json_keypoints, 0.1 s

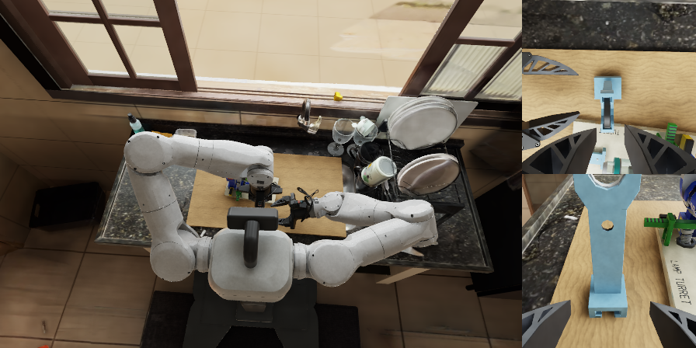R 253 -67 58, 0 91 -42, 100 0 -1, 57. L 252 -9 194, 0 0 -100, -2 100 0, 30. Camera -178 -25 1209, 47 2 -88, 6 -100 1
{"right": {"points": [254.0, -176.2, 108.1, 214.9, -67.3, 58.2, 292.0, -67.4, 57.1]}, "left": {"points": [252.2, -8.9, 314.4, 251.6, 16.3, 194.4, 252.4, -34.2, 194.4]}}

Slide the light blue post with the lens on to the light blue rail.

{"right": {"points": [252.5, -174.4, 103.1, 212.9, -65.7, 52.9, 290.2, -65.3, 52.4]}, "left": {"points": [251.8, -9.0, 314.3, 251.3, 15.7, 194.3, 252.1, -33.9, 194.3]}}
